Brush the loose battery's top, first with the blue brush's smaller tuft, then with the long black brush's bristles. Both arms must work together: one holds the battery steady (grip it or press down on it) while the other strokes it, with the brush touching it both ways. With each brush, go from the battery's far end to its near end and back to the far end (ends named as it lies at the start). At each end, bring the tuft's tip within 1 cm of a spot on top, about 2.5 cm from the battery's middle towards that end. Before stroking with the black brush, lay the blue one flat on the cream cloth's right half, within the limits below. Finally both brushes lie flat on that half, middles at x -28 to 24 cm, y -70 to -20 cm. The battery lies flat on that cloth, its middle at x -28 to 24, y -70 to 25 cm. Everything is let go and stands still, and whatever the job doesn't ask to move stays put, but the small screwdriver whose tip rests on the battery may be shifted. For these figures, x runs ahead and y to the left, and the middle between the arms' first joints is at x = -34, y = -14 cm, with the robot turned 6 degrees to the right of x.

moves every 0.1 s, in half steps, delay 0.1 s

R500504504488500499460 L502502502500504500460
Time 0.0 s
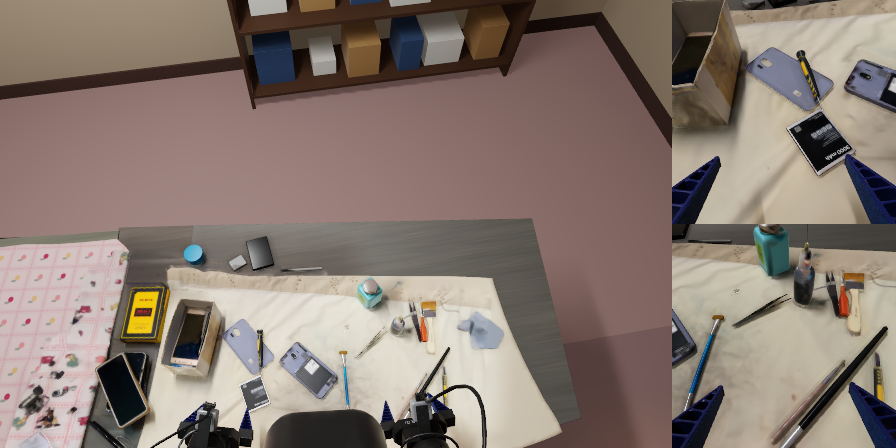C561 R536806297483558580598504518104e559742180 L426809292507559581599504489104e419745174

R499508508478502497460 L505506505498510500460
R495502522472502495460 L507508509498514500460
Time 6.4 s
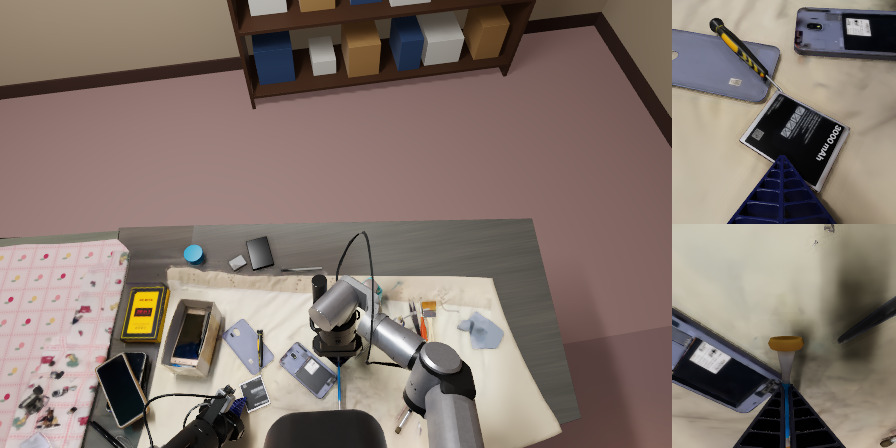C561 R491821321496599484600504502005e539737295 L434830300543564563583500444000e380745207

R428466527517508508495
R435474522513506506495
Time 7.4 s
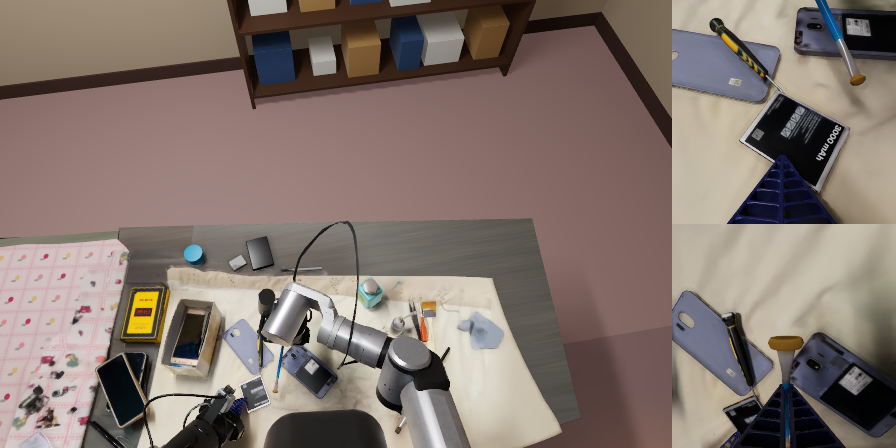C561 R458811332484598513598517490005e525732295 L434830300543564563583500444000e380745207

R469496510515508506495
R464496502513504506495
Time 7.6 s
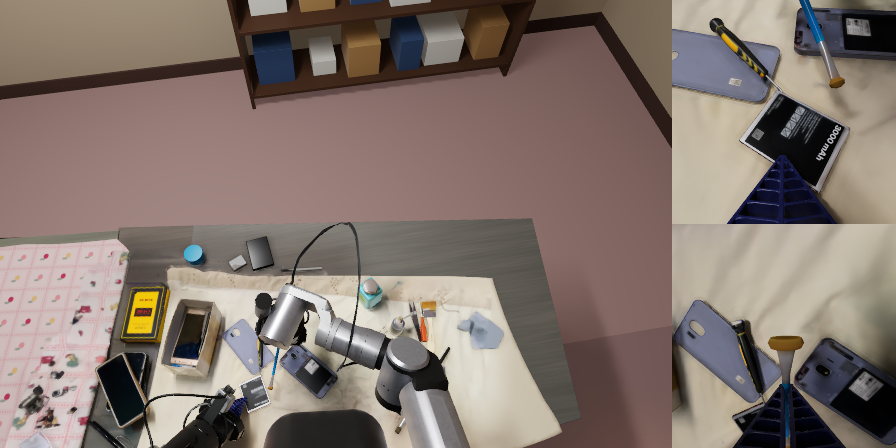C561 R456811333483597518597519488005e525733295 L434830300543564563583500444000e380745207

R470496500509504505495
R478496501508504503495e493488505
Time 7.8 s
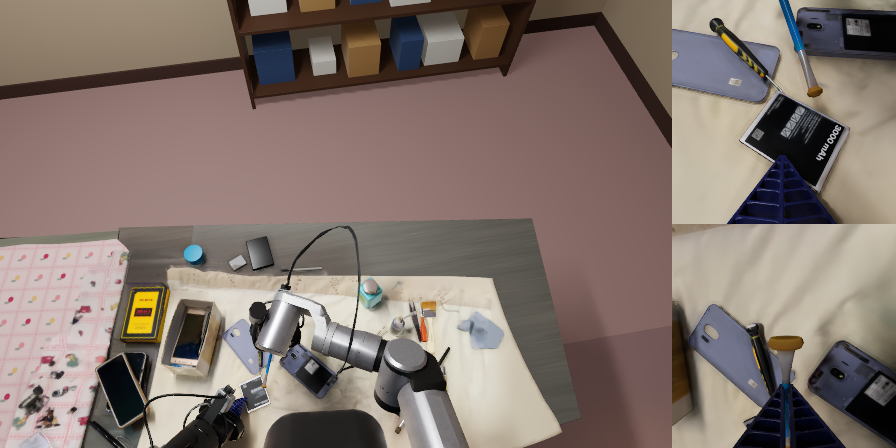C561 R452811334482596522597522487005e524733295 L434830300543564563583500444000e380745207

R482498500510504503495e499486506
R487496504512504503495
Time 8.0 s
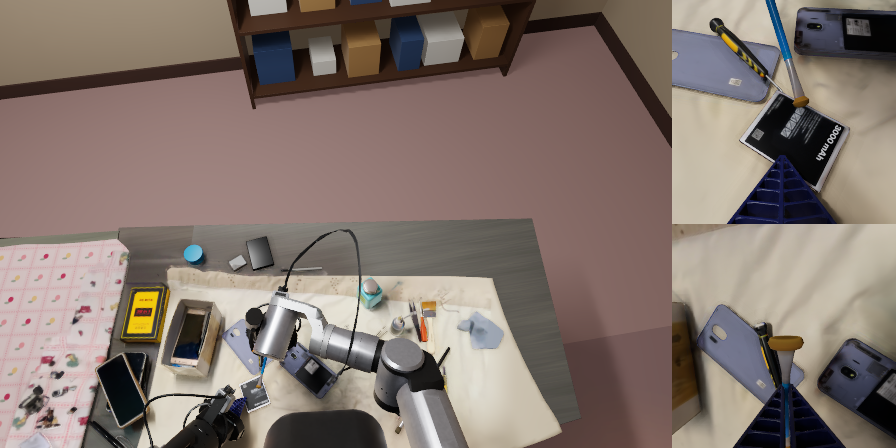C561 R450811333481595525596523486005e523732295 L434830300543564563583500444000e380745207

R490498501510504503495
R488500499510504503495
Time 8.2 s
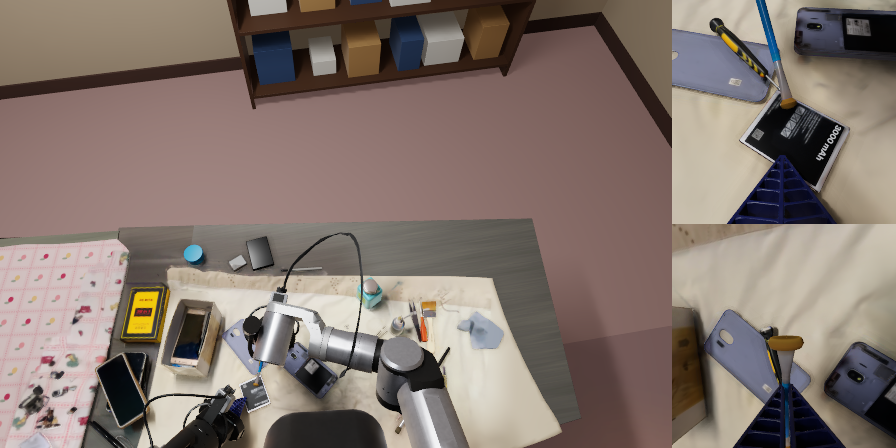C561 R449811334480593529596525485005e524732295 L434830300543564563583500444000e380745207

R488500499510504503495
R488500497507504505495
